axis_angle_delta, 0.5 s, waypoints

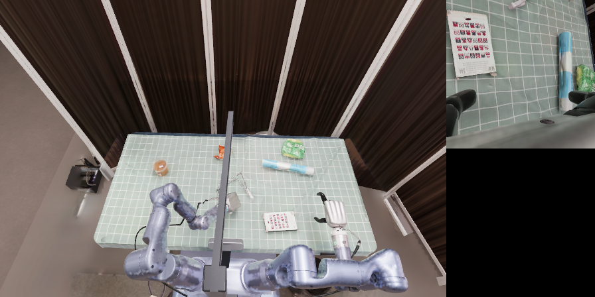R 300 -399 216, 50 42 -76, 86 -9 51, 95, tips 2 78 132, -3 158 137, -12 84 79, -28 86 69, -45 90 61. L 359 2 10, 3 24 -97, 59 -79 -17, 12, tips -7 99 109, 11 115 139, 15 85 84, 32 86 77, 52 89 74. Camera -123 -15 1269, 56 4 -82, 5 -100 -2

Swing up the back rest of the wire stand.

right position: 3.6 6.2 -1.4; rotation: -0.76 0.64 -0.08 6.1
left position: 3.3 -0.2 0.1; rotation: 0.00 -0.02 -1.00 20.8; gripper: 0.0; thumb: 0.0 0.0 0.0; index: 0.0 0.0 0.0
